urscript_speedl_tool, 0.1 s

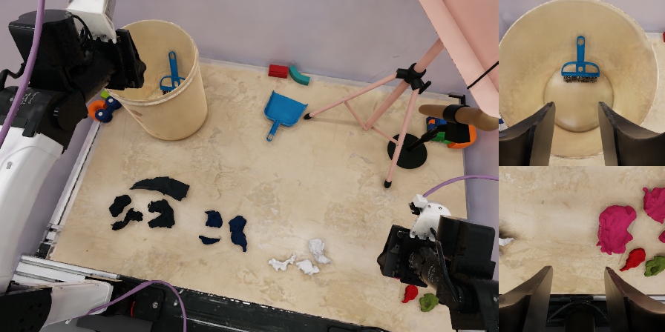R 317 626 -3, 7 93 35, 98 0 -19, 50. L -245 450 378, 12 46 88, 99 0 -14, 41. Camera 755, 0 94 33, 100 0 0

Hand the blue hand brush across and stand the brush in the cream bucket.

speedl(in_tool([0.000, 0.000, 0.000, 0.00, 0.00, 0.00]), a=5) # right
rq_move(114) # right
speedl(in_tool([0.002, -0.007, -0.002, 0.00, 0.00, 0.00]), a=5) # left
rq_move(135) # left
